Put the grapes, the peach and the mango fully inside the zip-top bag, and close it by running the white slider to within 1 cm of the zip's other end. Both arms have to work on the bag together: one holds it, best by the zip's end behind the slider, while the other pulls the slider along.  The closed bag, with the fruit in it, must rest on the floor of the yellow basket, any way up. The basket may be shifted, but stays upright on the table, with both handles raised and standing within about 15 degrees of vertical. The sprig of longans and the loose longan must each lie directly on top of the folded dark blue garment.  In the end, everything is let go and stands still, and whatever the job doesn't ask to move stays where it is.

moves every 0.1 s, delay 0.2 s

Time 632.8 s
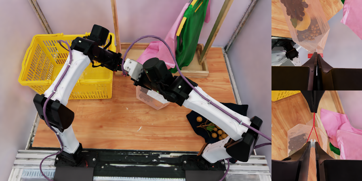C559 R507667369448553567542447574009 L493670379560577521543447573002

R550496470 L494507507501497503499
R549496470 L494508507501497504499
R548495470 L494508507501497504499
R547497471 L495508505500498503499
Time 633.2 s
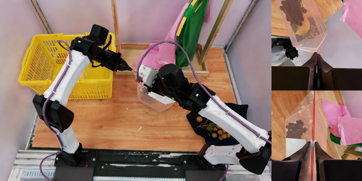C559 R519667362449554567543448574009 L493669379560577522543446572002

R546498472 L496507503
R544500473 L498506502
R533502479 L499505500
R529503481 L500505498
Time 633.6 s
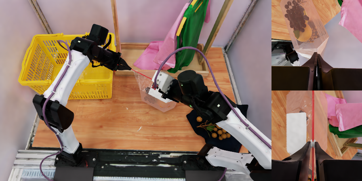C559 R532665354448553567543448574008 L492670381558578525543446572002

R526505483 L501505497
R524505485 L503504496497501500500
R523504486 L504502496
R520503488 L504501496
